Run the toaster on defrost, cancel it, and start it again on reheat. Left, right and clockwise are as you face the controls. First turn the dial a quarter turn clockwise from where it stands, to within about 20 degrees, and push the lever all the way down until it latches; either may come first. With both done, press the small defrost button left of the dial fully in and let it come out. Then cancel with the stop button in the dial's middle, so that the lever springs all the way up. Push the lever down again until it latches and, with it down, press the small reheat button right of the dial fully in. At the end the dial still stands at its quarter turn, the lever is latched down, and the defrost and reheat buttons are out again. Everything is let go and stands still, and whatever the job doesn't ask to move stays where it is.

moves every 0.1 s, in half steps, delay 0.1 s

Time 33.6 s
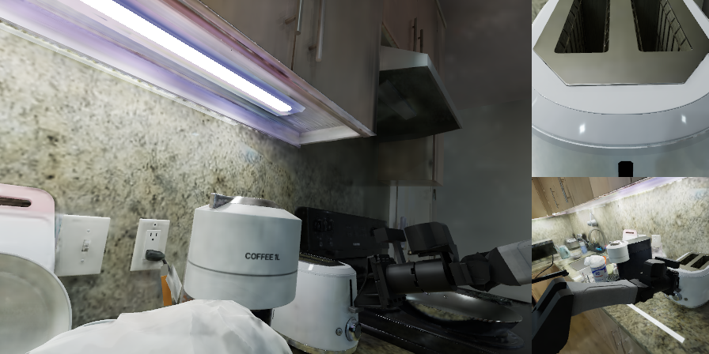C492 R556542403437533570575505566000

R545438512506500504500
R559434519509500507500
R568440524513500509500
R568452524513500507500
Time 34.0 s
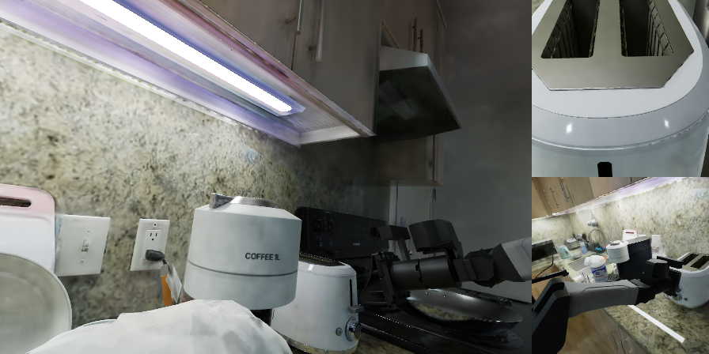C492 R560540405437531571576506565000

R553498513504498502500
R538538503496496496500
R528564498493494493500
R520556498495496494500
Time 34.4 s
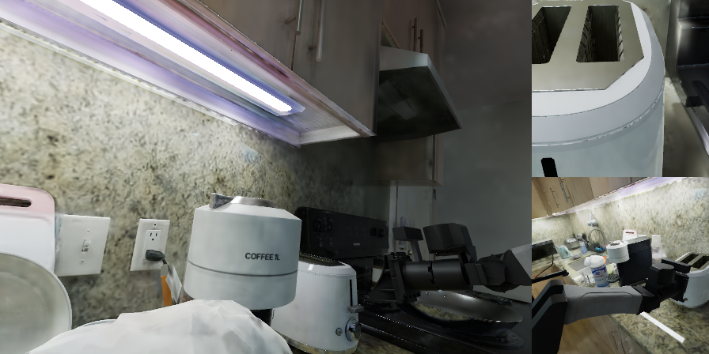C492 R566540408437527573576506564000

R520578500495496494500
R522598502493498493500
R524602500491498491500
R508586501493498493500
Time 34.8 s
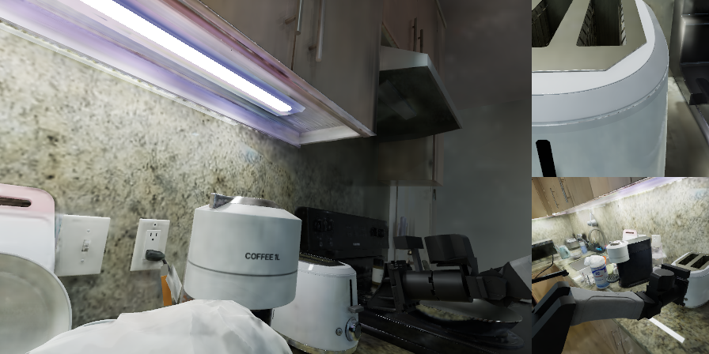C492 R566547409436527572576505565000

R494556503498498496500
R488534503502498498500
R489526507
R487518507500500498500
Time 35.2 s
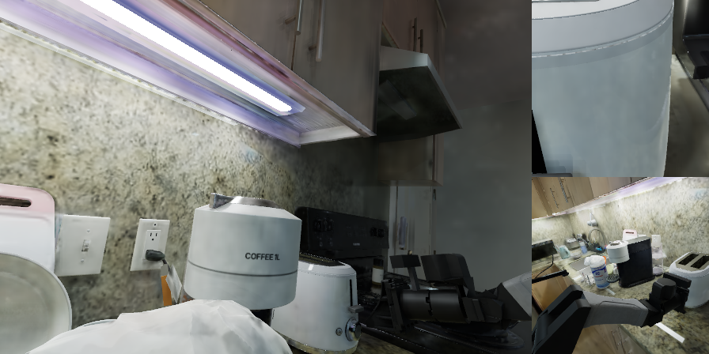C492 R566555410436528572576505565000

R485512507
R491506507
R493506509
R495506512
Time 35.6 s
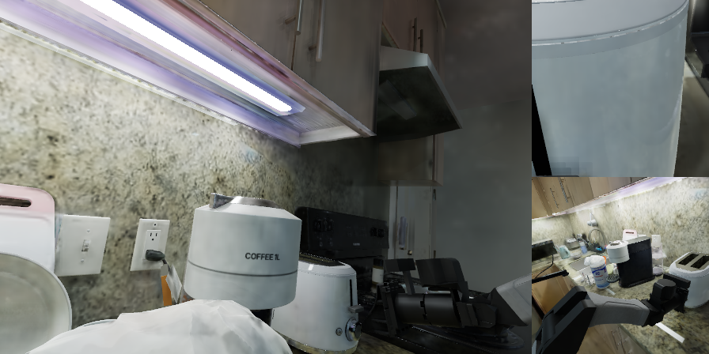C492 R563556410435527571575505566000

R493508513
R493508513
R495508512
R497508512
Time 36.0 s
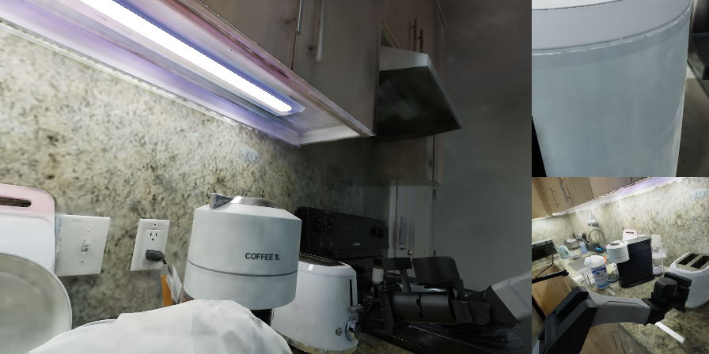C492 R562556411436529571575505566000

R495508512
R495508510
R495508512
R495508512
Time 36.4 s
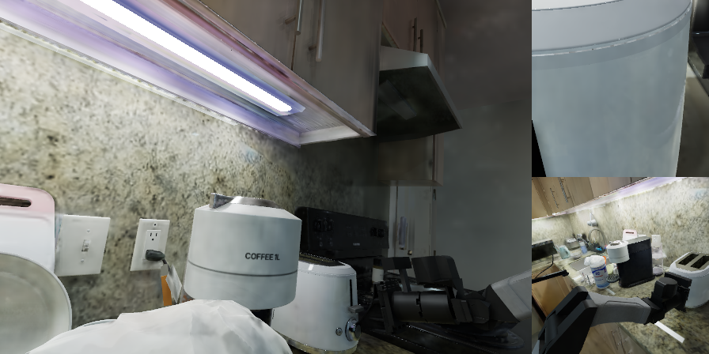C492 R562556411436529571575505566000

R495508512
R495508512
R502484500504500500500
R511460489506500503500
R520458476506500503500
R531458465
R539446447506500503540
R544436433508500505540
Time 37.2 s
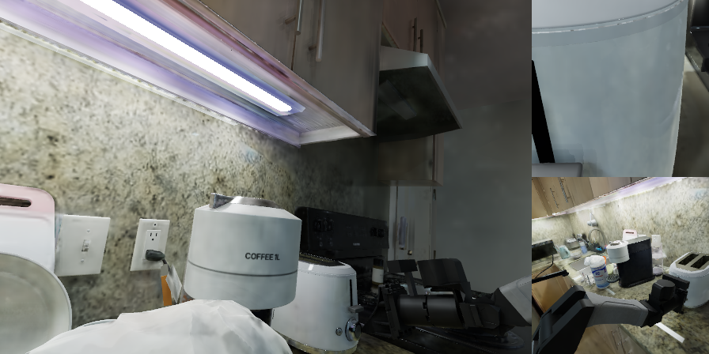C492 R565557408436529571575505566004

R532438449508500505540
R533440445508500505540
R538448435508502505526
R540458433504502502514
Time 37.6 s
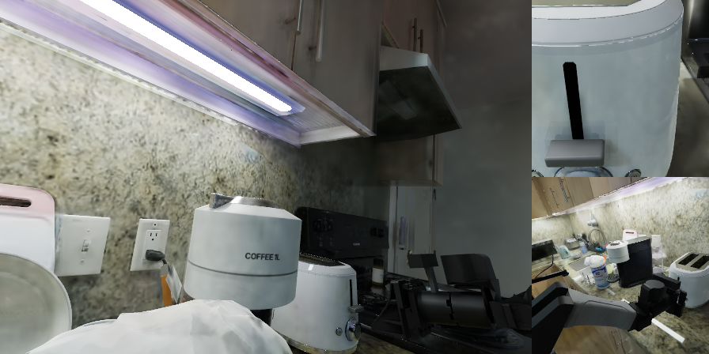C492 R570551399435525572575505566068

R533452439506502504500
R530446448509502507500
R528450452509502507500
R526456458507502507500
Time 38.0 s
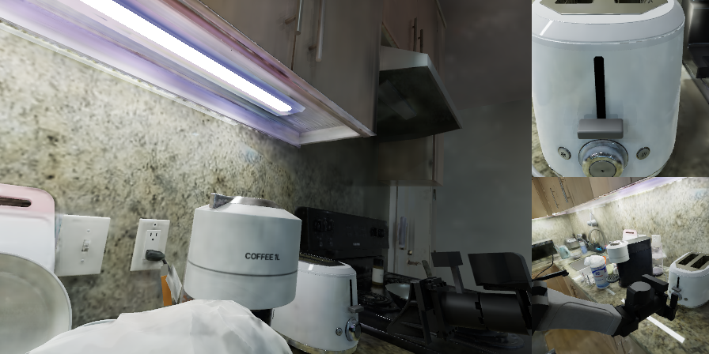C492 R573546390434522572574504567074

R523466468504502504500
R516482481
R511492491500502500500
R508500495
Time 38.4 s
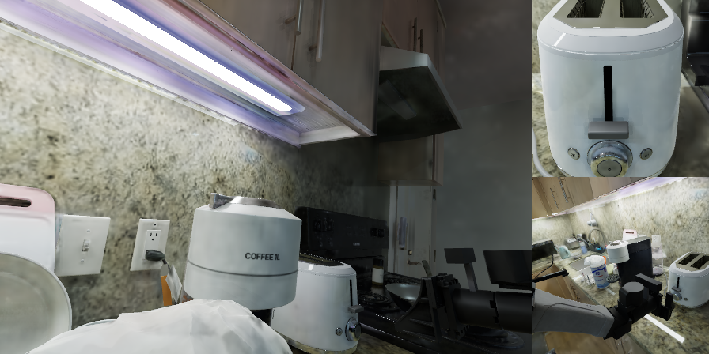C492 R575544387434519573574504567074

R506506497496502498500
R504510496
R502514500
R502514500
R502514500
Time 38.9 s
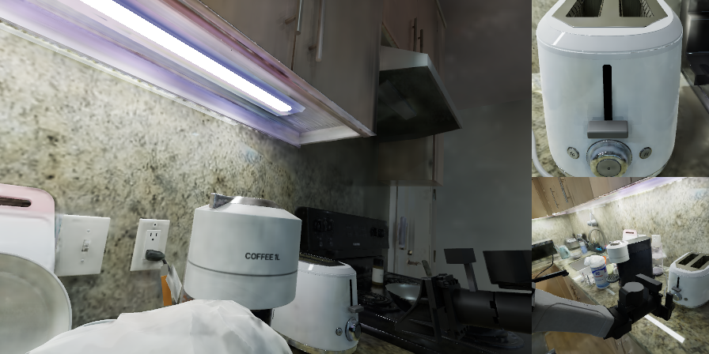C492 R575544387434520573575504566074

R502508500
R502504500
R502504500
R502504500
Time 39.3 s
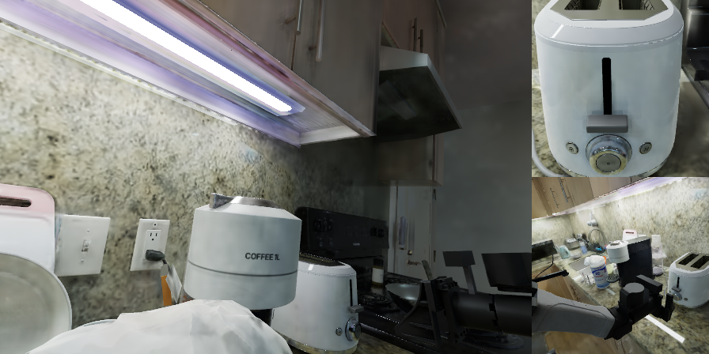C492 R575545387435520573575504566074

hold
hold
hold
hold
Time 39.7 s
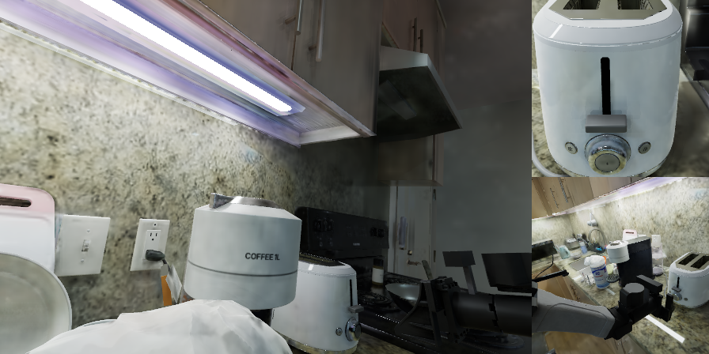C492 R575546387435520573575504566074

hold
hold
hold
hold
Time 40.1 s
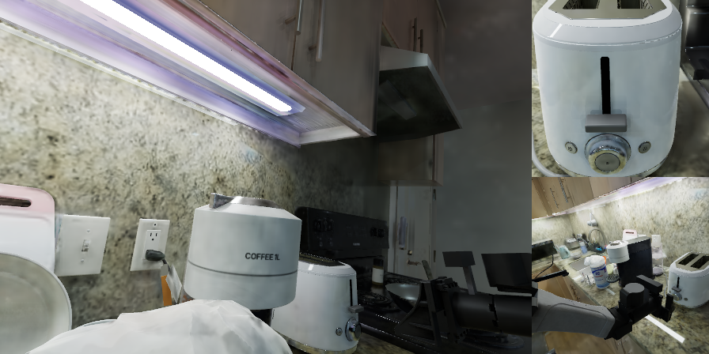C492 R575546387435521573575504566074

hold
hold
hold
hold
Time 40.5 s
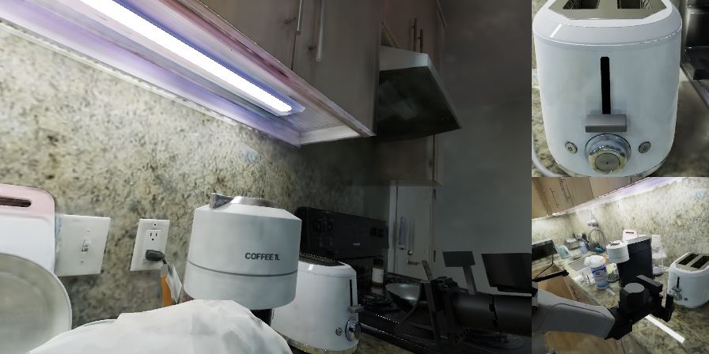C492 R575546387435521573575504566074

done
